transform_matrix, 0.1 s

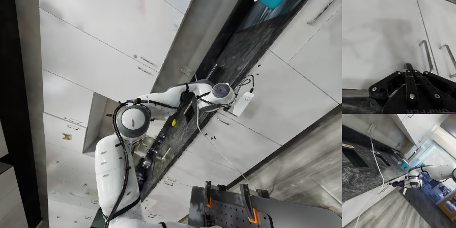R 712 -62 -95, 52 43 -74, -65 76 -1, 0. Camera 132 -454 406, 57 79 -21, 24 -40 -89
matrix: -0.557 -0.651 0.515 0.712 -0.486 0.759 0.434 -0.062 -0.674 -0.009 -0.739 -0.095; gripper: 0.000

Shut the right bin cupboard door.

matrix: -0.585 -0.631 0.510 0.707 -0.478 0.776 0.411 -0.066 -0.655 -0.004 -0.756 -0.085; gripper: 0.040
